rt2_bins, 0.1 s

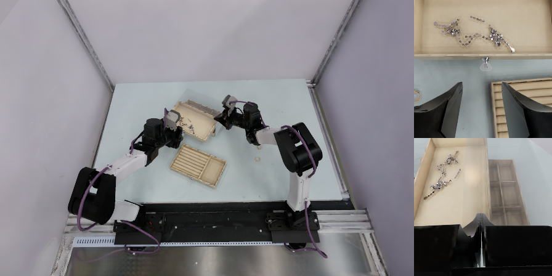R 437 -16 121, 50 85 -18, 86 -50 3, 0. L 354 163 112, 74 -42 -53, -49 -87 -1, 51. Camera -177 4 972, 51 2 -86, -1 -100 -3

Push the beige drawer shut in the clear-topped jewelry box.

0 128 128 128 128 128 128 255 128 128 128 128 128 128 103
